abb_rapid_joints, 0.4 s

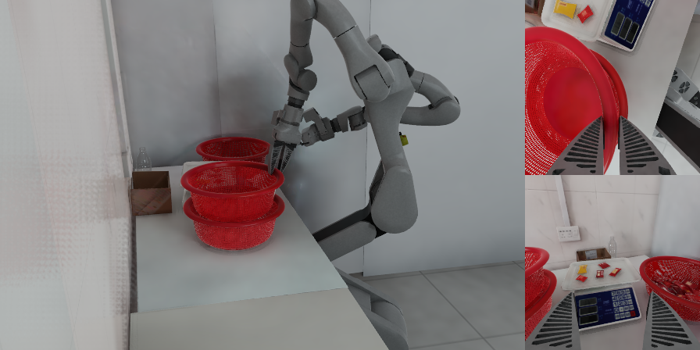R joints -144 4 8 -166 4 -24 8, 350 -246 222, 92 3 -38, 3 -100 -1, 119. L joints -78 -4 129 -127 -172 30 35, 318 27 216, 25 16 -96, -78 -56 -30, 25. Camera 100 1841 868, 14 -93 -34, -99 -14 0
T_ROB_R: MoveAbsJ [-144.4,3.9,7.9,-165.7,4.3,-23.5,7.8], vmax, fine, tool0;
T_ROB_R: g_MoveTo 119.1;
T_ROB_L: MoveAbsJ [-78.3,-4.1,128.9,-127.1,-171.6,30.2,34.7], vmax, fine, tool0;
T_ROB_L: g_MoveTo 24.6;

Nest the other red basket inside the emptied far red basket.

T_ROB_L: MoveAbsJ [-69.4,-5.1,130.0,-127.4,-168.8,24.5,39.6], vmax, fine, tool0;
T_ROB_L: g_MoveTo 0.0;
